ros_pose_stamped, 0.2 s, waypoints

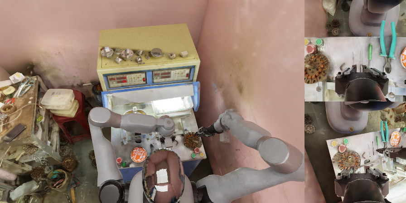R 363 -242 164, 11 42 -90, 3 90 43, 31. L 338 -63 56, 1 -10 -99, -15 98 -10, 17. Camera -92 29 1226, 56 2 -83, 2 -100 -1
right_pose: {position: {x: 0.3627, y: -0.2422, z: 0.1637}, orientation: {x: 0.026, y: 0.974, z: 0.220, w: 0.052}}
right_gripper: {position: 0.0310}
left_pose: {position: {x: 0.3375, y: -0.0634, z: 0.0557}, orientation: {x: -0.073, y: 0.996, z: -0.051, w: 0.004}}
left_gripper: {position: 0.0166}

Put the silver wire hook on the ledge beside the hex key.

right_pose: {position: {x: 0.3625, y: -0.2423, z: 0.1636}, orientation: {x: 0.026, y: 0.974, z: 0.220, w: 0.052}}
right_gripper: {position: 0.0313}
left_pose: {position: {x: 0.3282, y: -0.0215, z: 0.0886}, orientation: {x: -0.073, y: 0.996, z: -0.051, w: 0.004}}
left_gripper: {position: 0.0242}
